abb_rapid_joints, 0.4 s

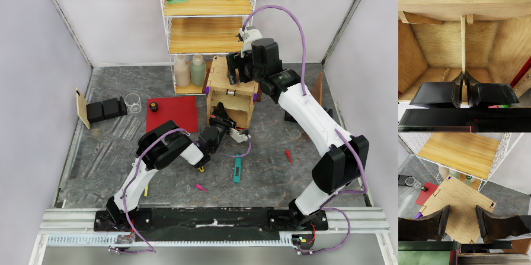R joints 24 94 92 -25 3 0, 440 -102 289, 82 35 -45, 39 -92 1, 69. L joints -51 133 59 75 -23 91, 420 -55 102, 89 -46 4, 4 -2 -100, 6. Camera -189 12 955, 50 2 -87, 0 -100 -3
T_ROB_R: MoveAbsJ [24.2,94.3,91.9,-25.5,2.9,-0.2], vmax, fine, tool0;
T_ROB_R: g_MoveTo 69.4;
T_ROB_L: MoveAbsJ [-51.3,132.9,59.3,75.5,-23.5,91.3], vmax, fine, tool0;
T_ROB_L: g_MoveTo 5.9;

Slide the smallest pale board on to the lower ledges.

T_ROB_R: MoveAbsJ [24.0,94.7,91.5,-27.1,2.2,-0.2], vmax, fine, tool0;
T_ROB_R: g_MoveTo 70.5;
T_ROB_L: MoveAbsJ [-51.1,133.2,59.1,75.1,-23.0,91.2], vmax, fine, tool0;
T_ROB_L: g_MoveTo 39.8;
